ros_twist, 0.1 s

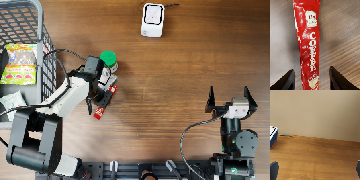R 244 -272 200, 100 -8 1, -8 -98 17, 101. L 261 153 31, 0 -17 -99, -49 -86 15, 40. Camera 30 29 904, 30 0 -95, -2 -100 -1

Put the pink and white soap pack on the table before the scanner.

right_twist: {linear: {x: 0.000, y: 0.000, z: 0.000}, angular: {x: 0.00, y: 0.00, z: 0.00}}
right_gripper: {position: 0.101}
left_twist: {linear: {x: 0.033, y: 0.015, z: 0.219}, angular: {x: -0.07, y: -0.11, z: 0.25}}
left_gripper: {position: 0.041}
